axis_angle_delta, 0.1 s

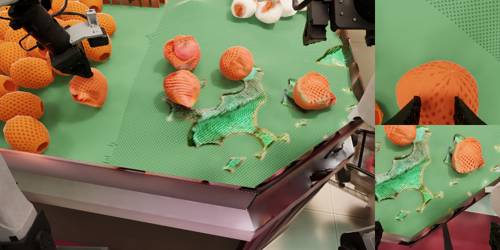R 277 -221 311, 49 1 -87, -2 -100 -2, 94. L 413 269 134, 19 -25 -95, -90 -43 -6, 32. Camera -84 -8 559, 61 4 -79, 3 -100 -3

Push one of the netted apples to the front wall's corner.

left position: -0.5 1.8 2.5; rotation: 0.93 0.27 0.24 4.2; gripper: 3.2
